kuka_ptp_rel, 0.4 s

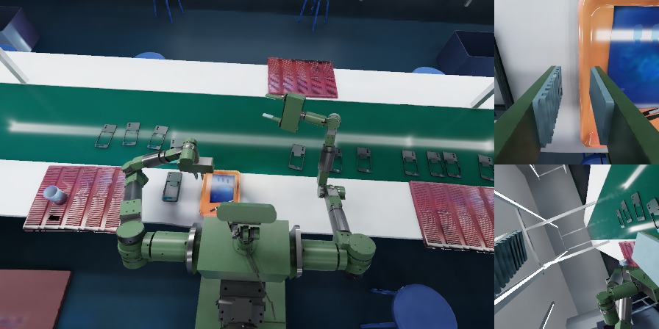R joints 155 -88 -90 -78 73 82 76, 599 -63 385, 34 94 -8, -35 5 -93, 86. L joints -147 -70 152 -123 -71 118 -90, 388 236 95, -1 0 -100, 0 -100 0, 23. Camera -193 2 1247, 50 1 -87, 5 -100 2

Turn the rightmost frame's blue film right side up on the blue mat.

L: PTP_REL {A1 0.41, A2 -3.84, A3 0.25, A4 2.28, A5 1.72, A6 1.02, A7 -0.69}
L: GRIP(22.2)
